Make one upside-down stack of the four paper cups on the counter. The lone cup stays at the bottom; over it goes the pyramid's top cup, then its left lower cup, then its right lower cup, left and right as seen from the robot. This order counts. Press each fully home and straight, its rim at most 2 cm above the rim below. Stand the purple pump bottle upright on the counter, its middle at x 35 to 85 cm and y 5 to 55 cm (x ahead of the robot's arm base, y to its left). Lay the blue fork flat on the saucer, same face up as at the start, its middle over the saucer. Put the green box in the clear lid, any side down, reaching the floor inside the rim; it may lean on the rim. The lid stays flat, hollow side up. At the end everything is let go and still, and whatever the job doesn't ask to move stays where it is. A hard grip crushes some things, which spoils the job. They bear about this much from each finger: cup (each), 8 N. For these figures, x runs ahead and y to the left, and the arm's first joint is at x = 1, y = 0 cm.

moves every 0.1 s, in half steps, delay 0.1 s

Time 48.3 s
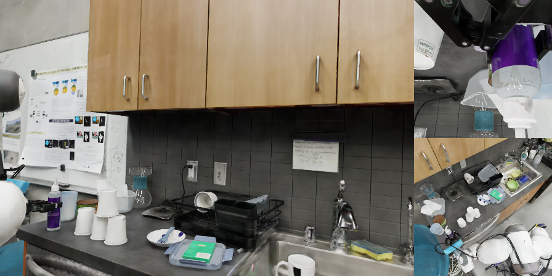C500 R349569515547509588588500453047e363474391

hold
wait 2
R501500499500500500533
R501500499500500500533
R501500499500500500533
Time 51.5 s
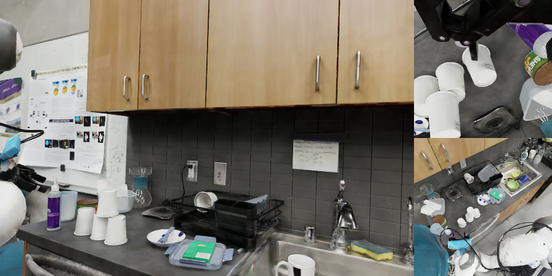C500 R356545486564551558550529419080e379454366

R560478480486532542500
R563484488486530542500
R565488495487530543500
R568494503487532543500
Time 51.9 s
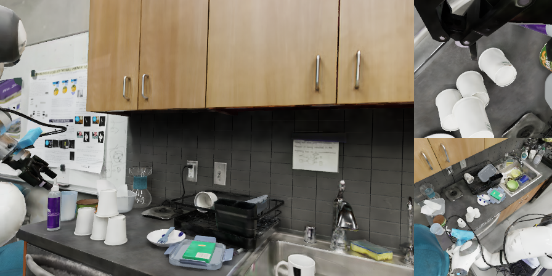C500 R365543483560568543529532410080e384452361

R570496510487532543500
R570500516487532543500
R569504520487532543500
R570506522487532543500
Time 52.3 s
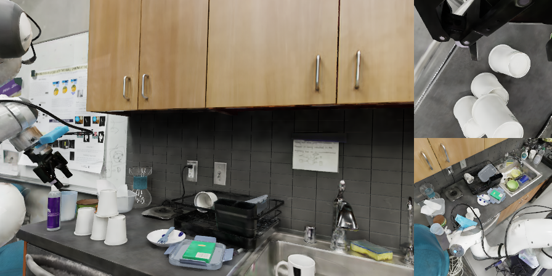C500 R377543484550582529506530405080e388451360

R570506524487532543500
R569506526487530543500
R569508529487530543500
R568510533486530542500
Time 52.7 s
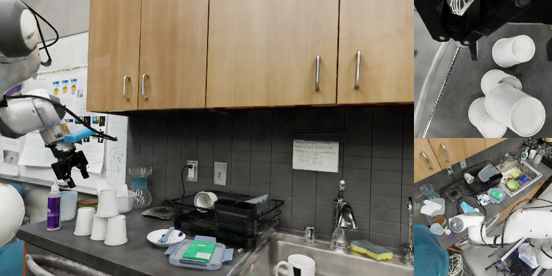C500 R388544485534593516483523404080e391452362

R563514535486530542500
R545512531490522529500
R539512526488518524500
R530512520488516522500
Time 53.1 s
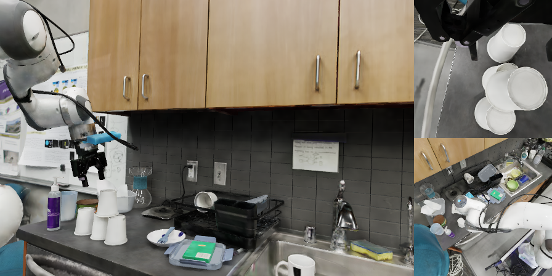C500 R398545489519598510466516407080e393453365

R527510517487516523500
R527506517488512519500
R525506518489510517500
R519506515489508515500
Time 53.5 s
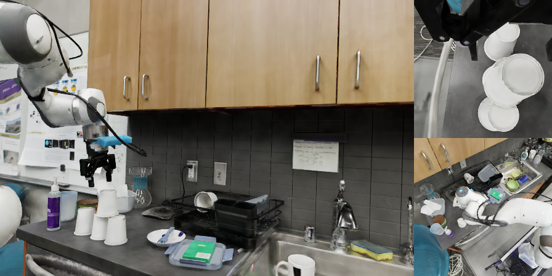C500 R403546490509599505458509410080e394454369

R515506514491508513500
R515506514492506512500
R516504512492506512500
R515504511492506512500
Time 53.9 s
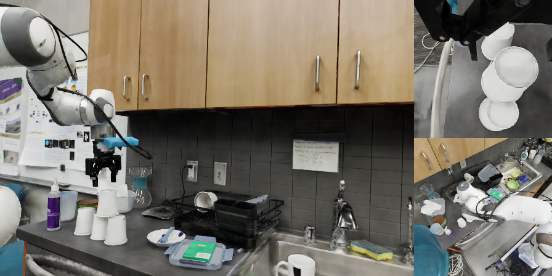C500 R405546491504600503453505412080e395455371

R510504510492504509500
R506504508492502506500
R499504507493500504500
R496504507494498503500
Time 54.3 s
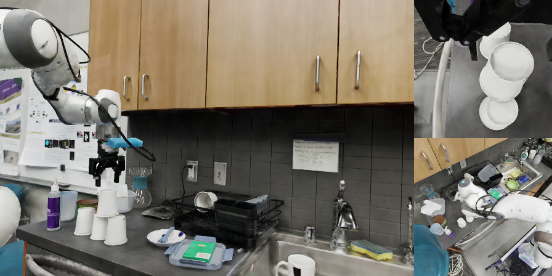C500 R407546491501600502451502413080e395455373

R497504506494498503500
R497502506494498503500
R497502506
R500502506
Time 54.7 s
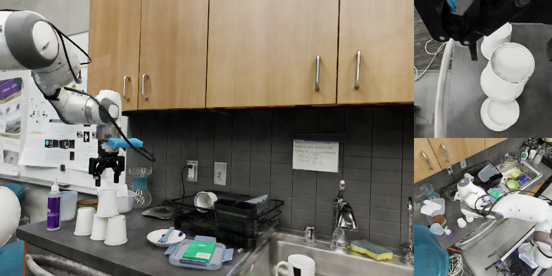C500 R407546492500600500451500413080e395456374

hold
hold
hold
hold
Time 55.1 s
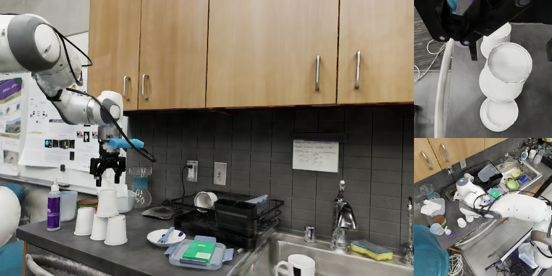C500 R407547492500600500452500412080e395456375

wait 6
R504514496
R508530494
R508542494
R506550497
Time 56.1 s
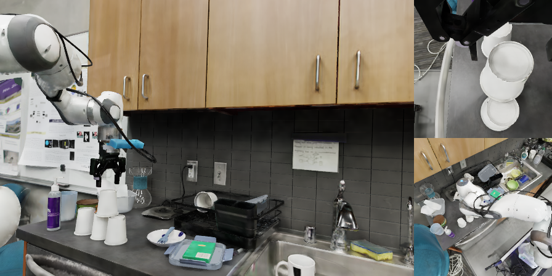C500 R407548491500600498452499413080e395456376

R506542503
R503536506503498500482
R503532508504498501482
R503530508504500501485
